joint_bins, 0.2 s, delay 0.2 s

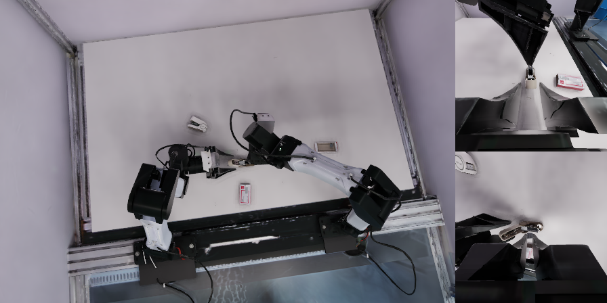R joints 46 102 68 -33 3 51, 258 -14 66, 31 24 -92, -5 -96 -27, 11. L joints -19 115 26 71 70 16, 252 56 47, 0 -100 -10, -100 -1 2, 37. Camera 61 96 1163, 20 -3 -98, -14 -99 0

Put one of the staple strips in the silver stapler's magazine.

129 130 127 131 128 129 10 128 128 128 128 128 128 103
